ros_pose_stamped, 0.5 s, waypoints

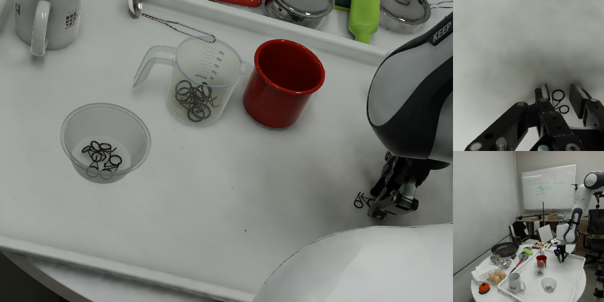R 477 -122 17, 0 0 -100, -100 9 0, 30. Camera -93 177 705, 64 -11 -76, 14 -95 26
pose: {position: {x: 0.4766, y: -0.1220, z: 0.0173}, orientation: {x: -0.675, y: 0.738, z: -0.001, w: 0.001}}
gripper: {position: 0.0298}

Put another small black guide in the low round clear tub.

pose: {position: {x: 0.4747, y: -0.1217, z: 0.0206}, orientation: {x: -0.675, y: 0.738, z: 0.001, w: 0.002}}
gripper: {position: 0.0000}
